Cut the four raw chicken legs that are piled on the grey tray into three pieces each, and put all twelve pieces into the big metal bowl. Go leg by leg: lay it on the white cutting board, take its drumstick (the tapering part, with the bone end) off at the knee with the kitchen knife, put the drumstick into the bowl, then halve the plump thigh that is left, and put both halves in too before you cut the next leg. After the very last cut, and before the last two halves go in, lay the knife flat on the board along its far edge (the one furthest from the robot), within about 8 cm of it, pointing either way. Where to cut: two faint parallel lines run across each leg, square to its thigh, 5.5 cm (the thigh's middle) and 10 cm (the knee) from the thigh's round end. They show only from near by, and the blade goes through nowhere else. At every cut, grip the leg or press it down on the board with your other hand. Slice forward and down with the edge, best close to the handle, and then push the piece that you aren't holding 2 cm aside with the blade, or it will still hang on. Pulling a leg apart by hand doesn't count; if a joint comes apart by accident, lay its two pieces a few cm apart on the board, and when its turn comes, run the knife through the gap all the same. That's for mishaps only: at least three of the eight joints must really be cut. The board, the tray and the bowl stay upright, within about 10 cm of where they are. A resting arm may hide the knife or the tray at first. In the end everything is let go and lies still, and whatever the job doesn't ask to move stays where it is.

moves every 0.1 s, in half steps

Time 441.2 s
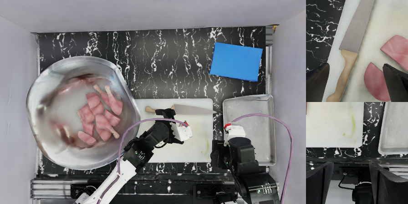C592 R567676195499599516600501501060 L523690229569564534532515407087

L462538460465446520500
L463530461466446518500
L466520465469446518500
L469514467470446516500
L468514469472446517500
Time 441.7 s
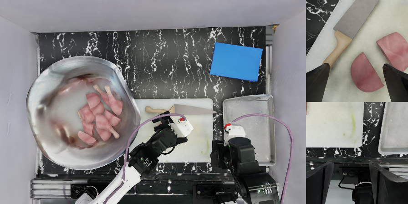C592 R567676195499599516600501501060 L520692224553574543559505419087

L466522465470446521500
L462532463467448521500
L462542460465448525500
L460554462463448526500
L461566465468460527500
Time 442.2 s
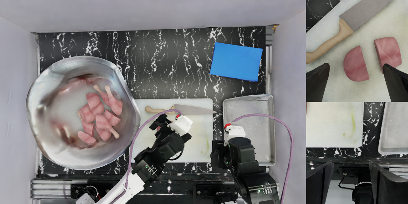C592 R567676195499599516600501501060 L519687222538579547579498439087

L459570461468462527500
L458566458468462527500
L464556464472466524500
L467552466472466524500
L465554462472468524500
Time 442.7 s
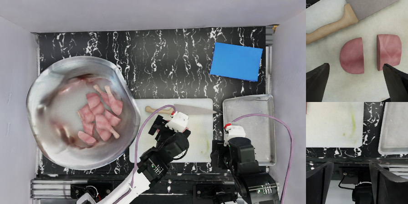C592 R567676195499599516600501501060 L517689219526586545590496456087

L464554467475476524500
L466554468480484523500
L468550472483492522500
L472546477487496520500
L476546479487498520500
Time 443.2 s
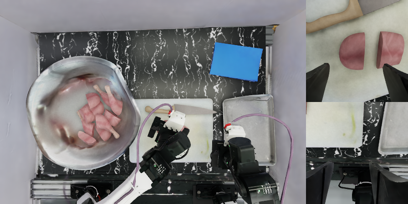C592 R567676195499599516600501501060 L516690217520588542593496464087

L477546480488498518500
L479542481489500517500
L484528485492500512500
L489512491496500507500
L493504496
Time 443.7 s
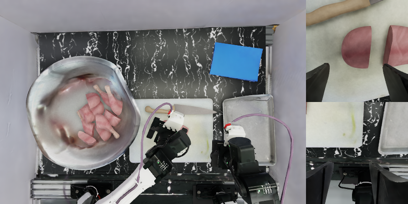C592 R567676195499599516600501501060 L513695215513592538594502465087

L497502498
hold
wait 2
L501518503500502500500
L499534504499504497500
L501550506499506497500
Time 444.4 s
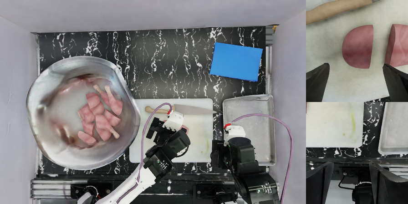C592 R567676195499599516600501501060 L512698214512592537594502465087

L503560507499508497500
L509550511502510494500
L513544513503510492500
L513538513502508494500
L511532512500508493500
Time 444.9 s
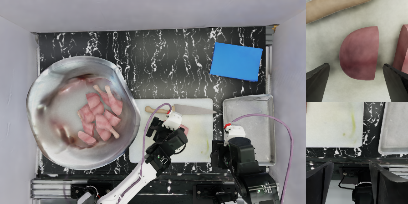C592 R567676195499599516600501501060 L512707214512592537593503462087

L511526512500508493500
L506524509499508494500
L504518508499506494500
L504512508499504494500
L503510507499504494460
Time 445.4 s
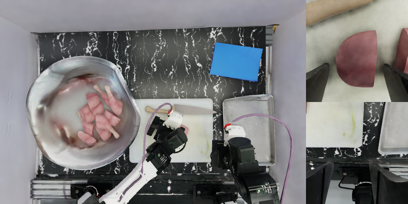C592 R567676195499599516600501501060 L513709214513592538592503461082

L503508507498504496460
L501508506498504496460
L501508506498504496460
L501508506498504496460
L500506507498502496460
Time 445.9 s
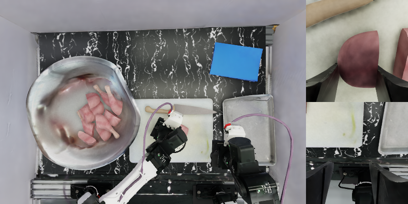C592 R567676195499599516600501501060 L513709215514592537592502460053

L501506506
L498486506
L498464506498498499490
L488422511497496501490
L478382514496496502490
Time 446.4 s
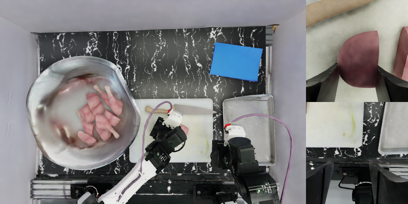C592 R567676195499599516600501501060 L512706215514592535592502460053

L453360524498494503490
L423358526497494505490
L388376524493496510490
L369376524493496510490
L405390514
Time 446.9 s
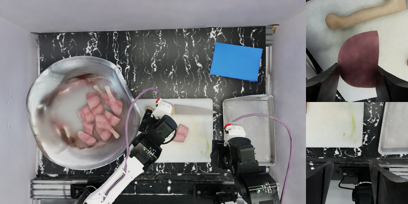C592 R567676195499599516600501501060 L498691224507595532594505466053

L420398509
L428414507504504498490
L424424510
L438434507
L429442513504500498490
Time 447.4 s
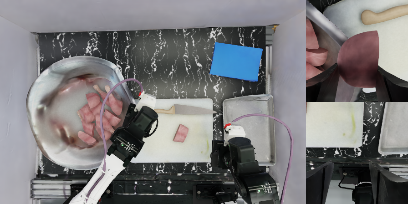C592 R567676195499599516600501501060 L484684229505595530594506467053

L425450512
L417456512503502499490
L432458505
L432456512506502499490
L433458511506504499490
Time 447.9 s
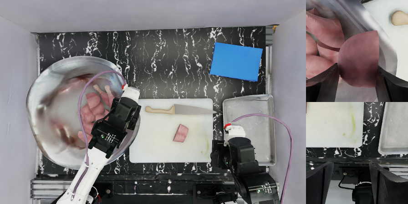C592 R567676195499599516600501501060 L470684234502596529595507468053

L421460515506502499490
L436458510506502499490
L431458514506502499490
L433456514506504499490
L426458518506504499490
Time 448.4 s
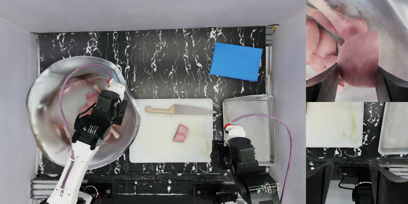C592 R567676195499599516600501501060 L457685238501596527595508469053

L442458512507502497490
L437458516507502500490
L437460518506502499490
L429460525506504499490
L443460520506502499490
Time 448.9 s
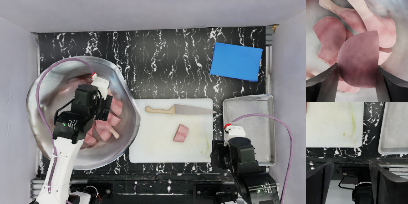C592 R567676195499599516600501501060 L442683242499596528595509471053

L437470523
L438482521499504502490
L430488526
L446488520499502502490
L440484518
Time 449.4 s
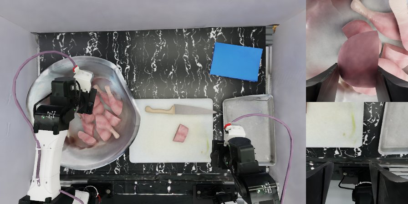C592 R567676195499599516600501501060 L428683248497596527596510473053

L440482518499502502490
L429478527
L443482520
L441498513497502501490
L445510511496502502490
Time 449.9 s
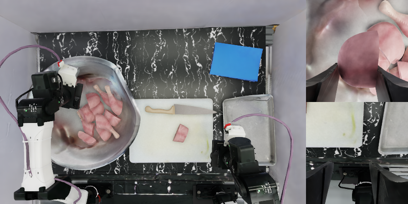C592 R567676195499599516600501501060 L415684253495596527596512474053

L442518519
L451540520497502501490
L460554517
L476558518
L494546513504506498490
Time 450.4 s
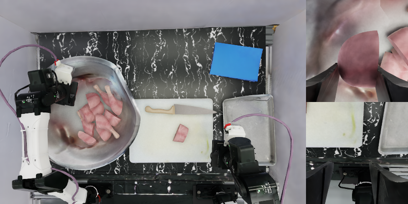C592 R567676195499599516600501501060 L406696254494597522596511474053

L500540514504504498490
L500528519507504497490
L499530516507502497490
L499532509
L501522506
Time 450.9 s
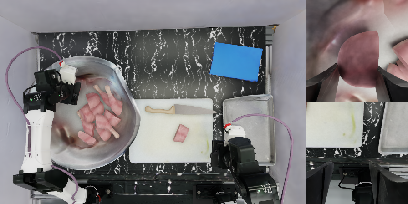C592 R567676195499599516600501501060 L406704255495597522596511473053

L503516507
L503510509502502497490
L504510508
L504512505
L504512505
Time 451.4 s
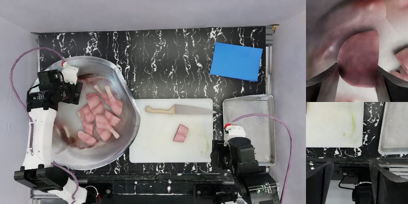C592 R567676195499599516600501501060 L405708255495597522596511473053

L505508503
L503504502
L503502502
L504502501
L503502502
L504502501
L504500501
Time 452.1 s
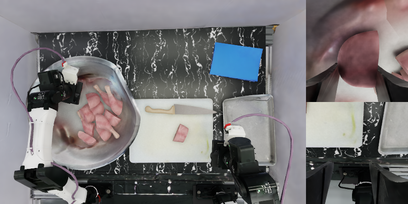C592 R567676195499599516600501501060 L405709255496597522596511473053

L506500502
L505498503
L505496503
L505496503
L505496503
L503496502
L503496502
L503496502500500500517
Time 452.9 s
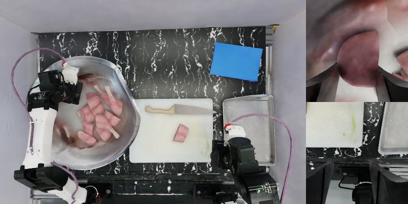C592 R567676195499599516600501501060 L405709255496597522596510473053

L503496502500500500517
L502496501500500500516
L498496499
L497496498
L498496496
L497496498
L498474496
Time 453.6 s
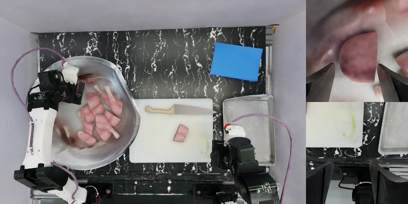C592 R567676195499599516600501501060 L406709256497597523596510472069

L497452493
L498414492
L499386483498500499500
L524376468497502498500
L549382451494502494500
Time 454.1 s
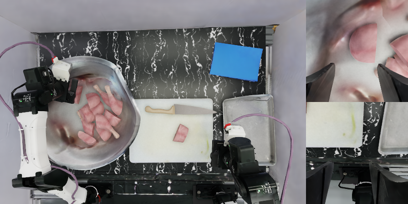C592 R567676195499599516600501501060 L406692258496596527596511473069

L578424437491504492508
L596444434491504492508
L602454443498502492506
L574464458502500494500
L569474462502498494500
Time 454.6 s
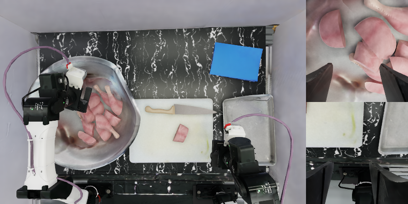C592 R567676195499599516600501501060 L422686249501598521594506468076

L570480467504496493500
L581480465504496493500
L565476474508498496500
L573470476511498495500
L571472475511498495500
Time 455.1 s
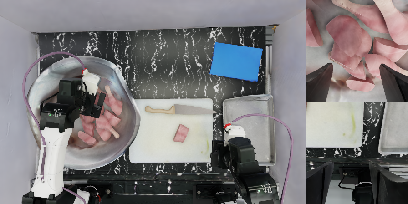C592 R567676195499599516600501501060 L436686244503598520594504466076

L580476469509496494500
L560478475508496496500
L567476475509498494500
L567478475509496494500
L578478470509496494500
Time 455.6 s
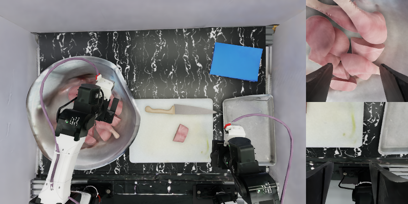C592 R567676195499599516600501501060 L449685239506598520594501466076

L560476475508496496500
L567476475508498496500
L565478474508496496500
L575478470508496496500
L557478475508496496500
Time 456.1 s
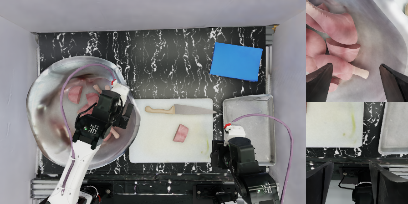C592 R567676195499599516600501501060 L464684234509598520593499464076

L563476474508496496500
L563476474508494496500
L573474474511494495500
L555476482509494497500
L563476482511496495500
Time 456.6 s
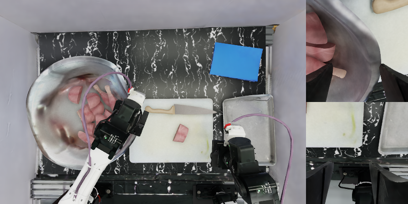C592 R567676195499599516600501501060 L478684227512597519592496462076

L565476485511496495500
L575480485511494495500
L559484491509494497500
L565498485507496497500
L566514484
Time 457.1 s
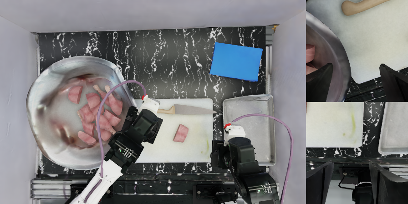C592 R567676195499599516600501501060 L491681222517596522592493461076

L576520483503496499500
L560516492504496501500
L567516486506496499500
L567514489507496497500
L580518488507496497500
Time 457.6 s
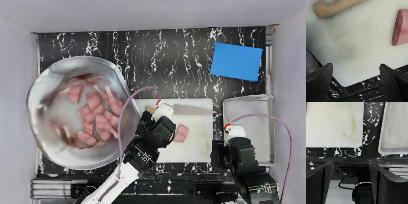C592 R567676195499599516600501501060 L504684218518596521591492460076

L563516496507494497500
L569520490507496497500
L567522489507496497500
L582522489508496496500
L565518495508496498500
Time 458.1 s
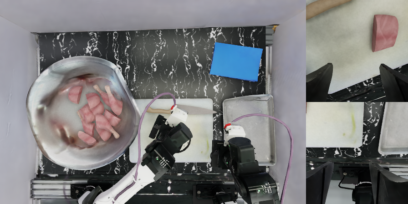C592 R567676195499599516600501501060 L518687213521595521591489459076

L563524491507496497500
L552524494506496499500
L547524498507494497500
L544524503508494498500
L539522499507496500500
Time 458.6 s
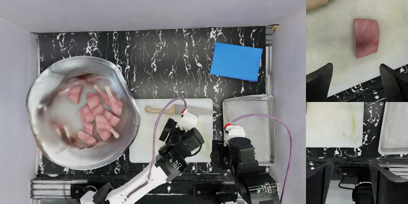C592 R567676195499599516600501501060 L527692210522595521590488459076

L531514504507496500500
L524512507508496498500
L517514507507496500500
L514516507507496500500
L516520505506496502500
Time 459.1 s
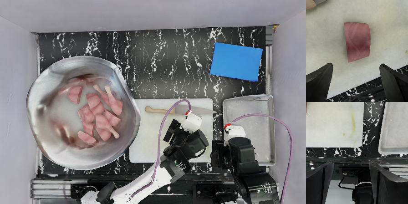C592 R567676195499599516600501501060 L531693209524595522590487459076

L517524504506496502500
L517526504506498502500
L514520507506498502500
L511514509506498502500
L506514509506496502500
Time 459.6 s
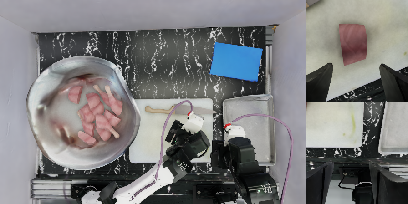C592 R567676195499599516600501501060 L533695208524595522590487458076

L505510511506496502500
L503506509506496502500
L503506509506498502500
L504506508506498502500
L504506505
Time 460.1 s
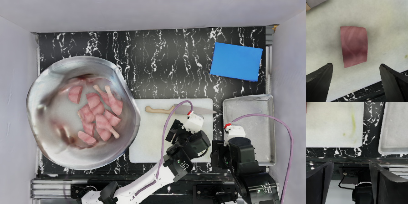C592 R567676195499599516600501501060 L533696209523594524591488459076

L502504504
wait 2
L497502501
L497502498
L497504498
hold
L497502498
L497502498
hold
L498522499
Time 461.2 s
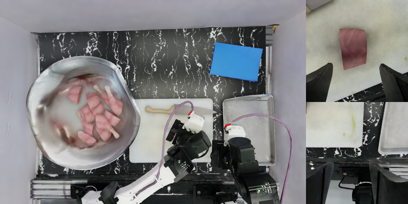C592 R567676195499599516600501501060 L534696209523594525591489459076

L498542499
L501552498
L506544502501498496500
L514522507504498491500
L517512511505498489500
